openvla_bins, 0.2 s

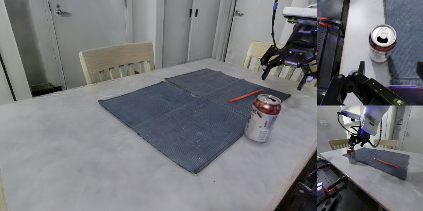R 331 -59 531, -51 86 -3, -67 -37 65, 88. Camera 330, 4 -88 -48

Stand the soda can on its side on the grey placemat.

128 128 125 125 125 131 255
